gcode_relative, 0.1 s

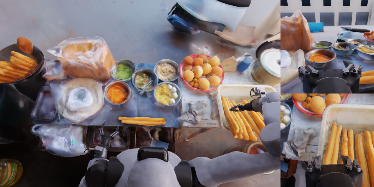R 390 -564 285, 22 6 -97, 11 -99 -4, 65. L 309 238 178, 96 -16 -24, -17 -99 0, 90. Camera 13 34 1264, 43 1 -90, 3 -100 0

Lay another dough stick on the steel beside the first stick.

T1 G91 G1 X-0.7 Y-0.6 Z-8.7 A-0.1 B1.9 C-2.9 S64.0
